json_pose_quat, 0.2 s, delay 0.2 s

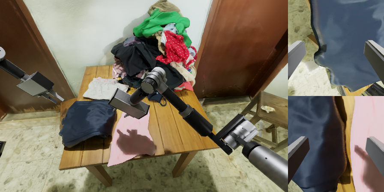R 539 117 122, 26 45 -85, -18 -85 -50, 54. L 619 454 128, -2 -48 -87, -19 -86 48, 55. Base. Head 0 47. Camera 143 0 672, 68 0 -73, 0 -100 0
{"right": {"position": [0.539, 0.117, 0.122], "rotation": [0.250, -0.955, 0.120, -0.104], "gripper": 0.054}, "left": {"position": [0.619, 0.454, 0.128], "rotation": [0.250, 0.964, -0.095, 0.014], "gripper": 0.055}, "base": [0.000, 0.000, 0.000], "head": [0.000, 0.819]}

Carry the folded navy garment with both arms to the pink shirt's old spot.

{"right": {"position": [0.559, 0.120, 0.125], "rotation": [0.251, -0.959, 0.077, -0.111]}, "left": {"position": [0.611, 0.490, 0.113], "rotation": [0.258, 0.965, -0.038, 0.007]}, "base": [0.000, 0.000, 0.002], "head": [0.000, 0.817]}
